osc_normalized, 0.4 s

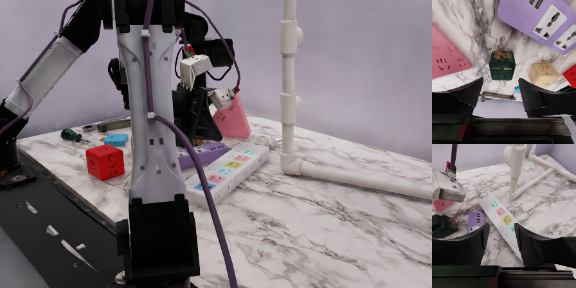R 330 -33 113, 89 -34 -30, -35 -94 2, 59. L 421 161 72, 2 -3 -100, -98 -19 -1, 87. Camera -208 -612 369, 65 68 -34, 73 -69 0

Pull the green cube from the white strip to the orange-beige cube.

[0.000, 0.000, 0.000, 0.000, 0.000, 0.000, -0.37, -0.001, -0.004, 0.172, -0.007, -0.009, -0.009, -0.99]
